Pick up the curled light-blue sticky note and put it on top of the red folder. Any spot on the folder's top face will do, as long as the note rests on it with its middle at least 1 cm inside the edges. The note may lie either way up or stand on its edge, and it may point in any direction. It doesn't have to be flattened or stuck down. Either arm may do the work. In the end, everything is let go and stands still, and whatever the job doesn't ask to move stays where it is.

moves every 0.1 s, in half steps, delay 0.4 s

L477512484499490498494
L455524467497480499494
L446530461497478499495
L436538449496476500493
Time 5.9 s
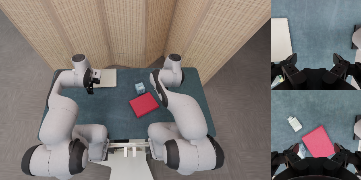C563 R555731371499600498499498400085e554645254 L428730369498600499499499400085e430645252

L431542442496474500493
L425544436496472500493
L444534450498480501500
L443536449498480501494
L440536448499478503494
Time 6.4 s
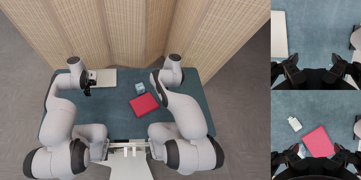C563 R555731371499600498499498400085e554645254 L420734365500600496509496400075e432646250

L432542444499476503500
L446536454501480502500
L446538454500480500494
L442540452500478500494
L432546446498476501495
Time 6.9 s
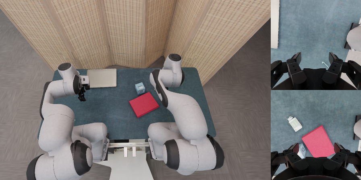C563 R555731371499600498499498400085e554645254 L409739356502600494523493403066e435647247

L446538457498482501500
L447540456498482501493
L445544455498480501493
L434552450498478501494
L447546458497482499500
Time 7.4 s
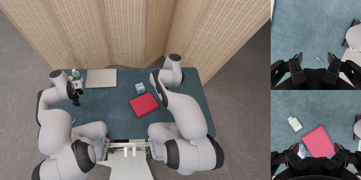C563 R555731371499600498499498400085e554645254 L398745348504600493536492407060e438648246

L448552457497482499494
L447556458496482498494
L439564454494480499494
L452554462494484499500
L452562462494484499500
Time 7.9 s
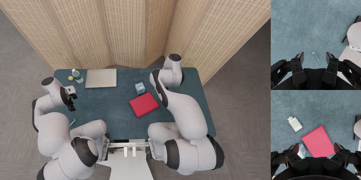C563 R555731371499600498499498400085e554645254 L388751341505600493548491413053e441648247

L452568462496482498500
L446578457495480496500
L459566462493484497500
L464574466493484497500
L468578473493484497500
